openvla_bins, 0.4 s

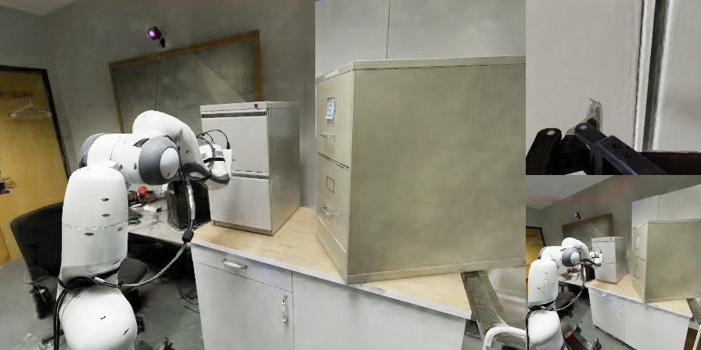R -144 -24 1227, 47 6 88, -8 100 -2, 88. Camera 640, -5 -97 -24

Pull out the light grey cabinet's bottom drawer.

119 161 146 128 128 127 255
